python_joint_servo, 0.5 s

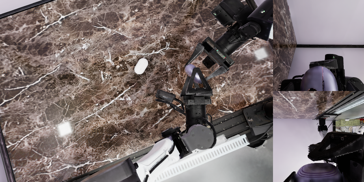R joints 28 93 64 -52 -70 101, 211 -134 194, -32 88 -34, -94 -33 3, 65. L joints -84 131 80 63 -63 -83, 207 -123 197, 94 -35 7, -4 8 100, 74. Camera 126 91 766, 17 -7 -98, -37 -93 0
right.servo_j([0.482, 1.620, 1.116, -0.909, -1.214, 1.763])
right.gripper.move(0.065)
left.servo_j([-1.472, 2.295, 1.391, 1.096, -1.102, -1.442])
left.gripper.move(0.074)

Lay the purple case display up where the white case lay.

right.gripper.move(0.060)
left.gripper.move(0.061)
